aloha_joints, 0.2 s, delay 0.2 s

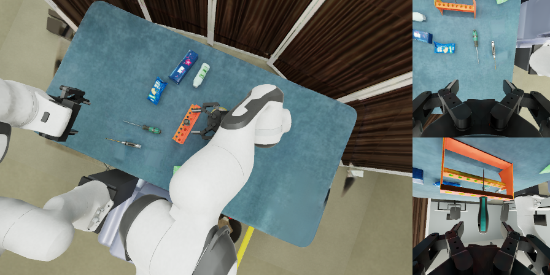R joints 41 39 -48 -115 78 71 -19, 472 -50 168, -35 89 -30, -93 -36 1, 70. L joints 1 -41 0 -153 0 113 46, 337 253 324, 3 1 -100, -100 1 -3, 85. Camera 399 -120 888, 5 1 -100, 39 -92 1
[0.012, -0.724, -0.005, -2.662, 0.003, 1.973, 0.801, 1.00, 0.707, 0.688, -0.846, -2.014, 1.360, 1.234, -0.339, 0.82]

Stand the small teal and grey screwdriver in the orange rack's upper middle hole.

[0.012, -0.724, -0.005, -2.662, 0.003, 1.973, 0.801, 1.00, 0.605, 0.696, -0.870, -1.908, 1.284, 1.135, -0.301, 1.00]
